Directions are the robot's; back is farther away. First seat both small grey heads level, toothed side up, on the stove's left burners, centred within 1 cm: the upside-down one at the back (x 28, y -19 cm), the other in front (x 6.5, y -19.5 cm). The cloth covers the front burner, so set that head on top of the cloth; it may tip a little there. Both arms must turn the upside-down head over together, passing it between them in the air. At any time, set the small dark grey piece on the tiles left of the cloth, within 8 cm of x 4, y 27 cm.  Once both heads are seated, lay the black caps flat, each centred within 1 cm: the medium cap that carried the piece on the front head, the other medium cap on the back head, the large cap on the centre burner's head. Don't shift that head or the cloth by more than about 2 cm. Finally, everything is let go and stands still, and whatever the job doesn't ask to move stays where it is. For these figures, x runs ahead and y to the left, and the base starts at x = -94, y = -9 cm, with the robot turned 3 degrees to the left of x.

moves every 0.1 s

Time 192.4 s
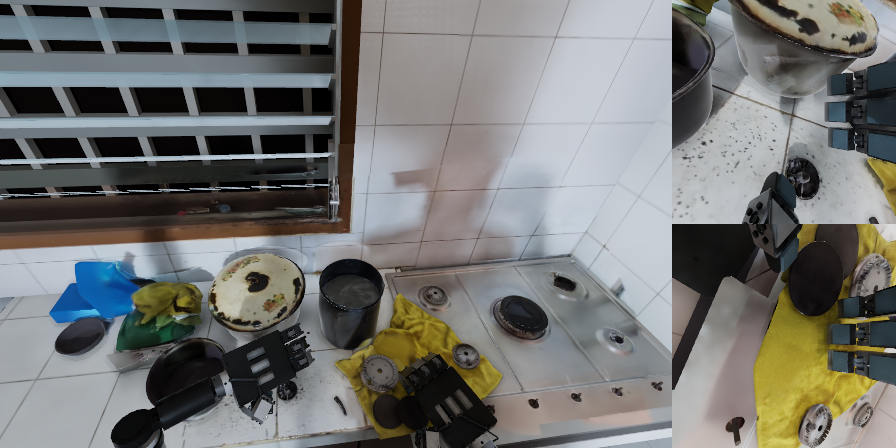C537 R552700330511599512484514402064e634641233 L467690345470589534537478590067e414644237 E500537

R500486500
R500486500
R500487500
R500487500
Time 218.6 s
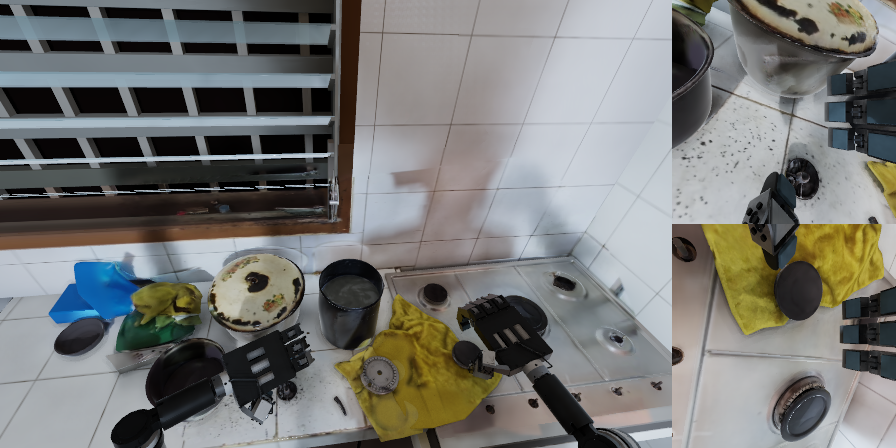C537 R593687361514598510465515408087e661630254 L466690345470589534537478590067e414644237 E500537

R522475460501500500500e531468476
R524469453e535459476
R519471457e531459482
R511480472498500500500e520472490
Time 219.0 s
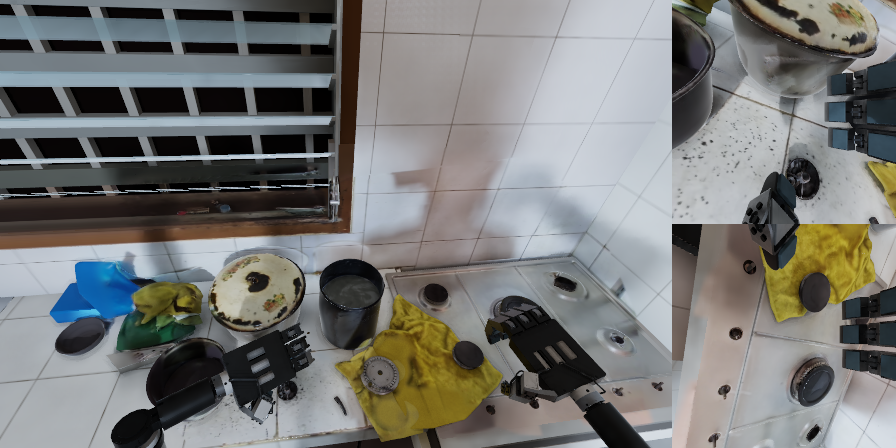C537 R601675343514598511464516408087e673616245 L467690345470589534537478590067e414644237 E500537

R504493489e508488497
R501499497
R500500500
hold
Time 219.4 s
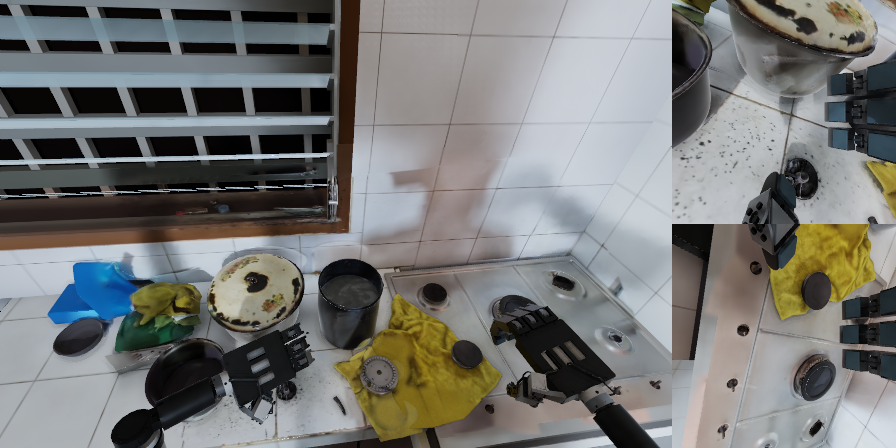C537 R602673343514598510464515408087e674613245 L467690345470589534537478590067e414644237 E500537

hold
hold
hold
hold
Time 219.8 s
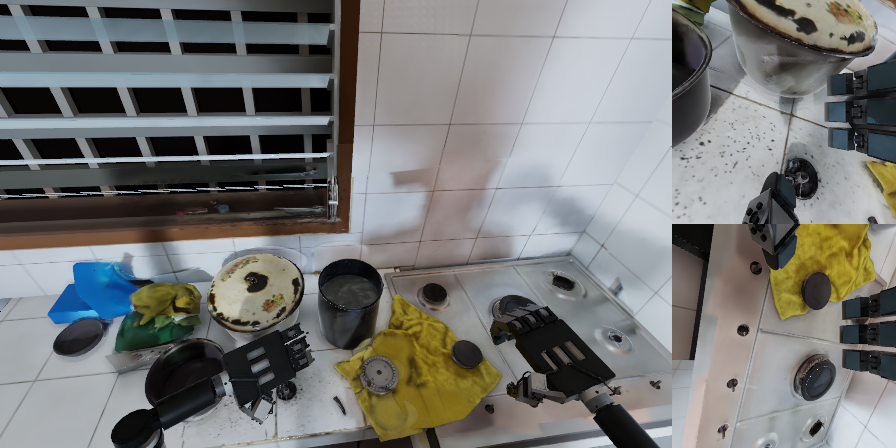C537 R602673343514598510464515408087e674613245 L467690345470589534537478590067e414644237 E500537

hold
hold
hold
hold
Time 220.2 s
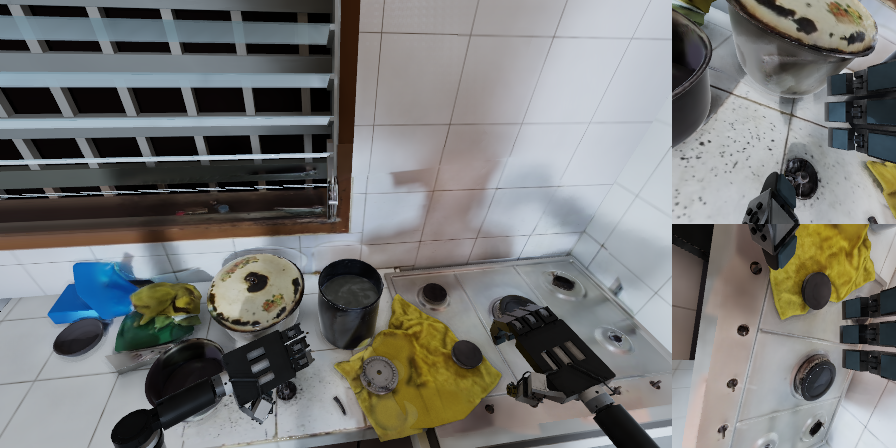C537 R602673342514598510464515408087e674613245 L467690345470589534537478590067e414644237 E500537

hold
hold
hold
hold
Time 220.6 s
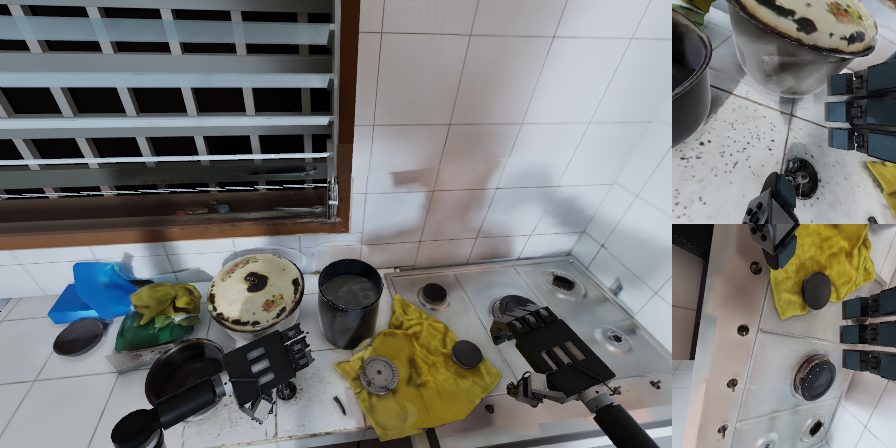C537 R602673342514598510464515408087e674613245 L467690345470589534537478590067e414644237 E500537

done
